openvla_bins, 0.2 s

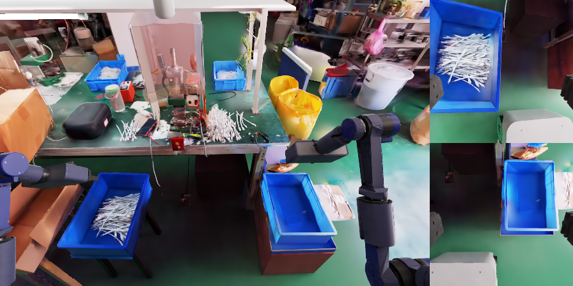R 303 64 722, -1 33 94, 100 -2 2, 82. L -468 135 731, 20 28 94, 97 -20 -15, 82. Base. Camera 793, 0 -74 -67

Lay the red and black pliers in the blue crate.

128 128 128 128 128 128 255 128 128 128 128 128 128 255 136 129 128
